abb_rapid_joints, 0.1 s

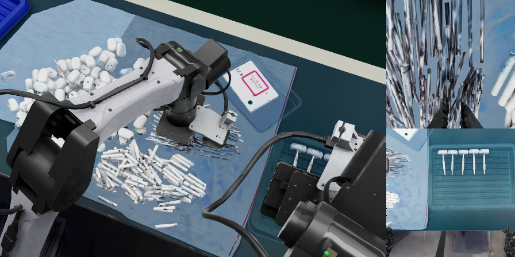R joints -14 77 100 -85 -6 -12, 273 -228 312, 48 -1 -88, -1 -100 1, 94. L joints -21 130 105 -67 0 67, 402 27 30, -3 0 -100, -100 -4 3, 13. Camera 66 -131 890, 38 15 -91, 37 -93 0
T_ROB_R: MoveAbsJ [-14.4,77.0,99.9,-84.7,-5.8,-12.3], vmax, fine, tool0;
T_ROB_R: g_MoveTo 93.9;
T_ROB_L: MoveAbsJ [-20.9,129.6,105.1,-66.8,0.4,66.6], vmax, fine, tool0;
T_ROB_L: g_MoveTo 13.3;

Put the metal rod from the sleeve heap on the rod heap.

T_ROB_R: g_MoveTo 94.0;
T_ROB_L: MoveAbsJ [-21.6,131.1,118.9,-78.9,0.0,67.0], vmax, fine, tool0;
T_ROB_L: g_MoveTo 13.7;
